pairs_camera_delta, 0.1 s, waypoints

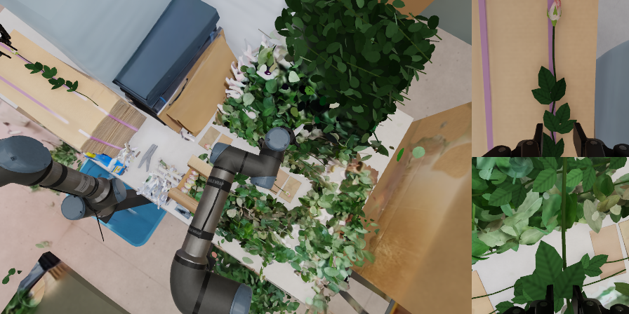R 146 -14 956, 5 14 99, 64 75 -14, 21. L -862 -403 807, -2 10 99, 56 -83 10, 34. Camera 1186, 0 -12 -99

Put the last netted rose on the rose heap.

R: position x=+13 y=-45 z=+7 rotation rx=-0.2 ry=-5.3 rz=-47.9 grip=+1 | L: position x=+0 y=+0 z=+0 rotation rx=-0.2 ry=+0.1 rz=+0.0 grip=+1
